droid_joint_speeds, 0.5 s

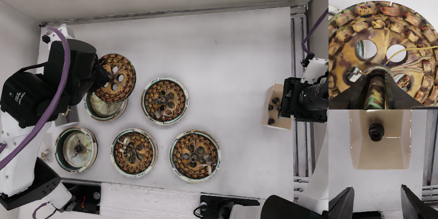R joints -25 117 106 -77 -1 -16, 327 -455 128, 2 0 -100, -15 -99 -1, 45. L joints -34 131 148 -82 -31 -54, 441 84 231, 60 22 -77, 44 -89 9, 13. Camera 292 -197 698, 9 19 -98, 2 -98 -19

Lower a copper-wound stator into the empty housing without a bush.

[0.00, 0.00, 0.00, 0.00, 0.00, 0.00, 0.49, 0.07, -0.17, -0.41, -0.05, -0.09, -0.45, 1.00]
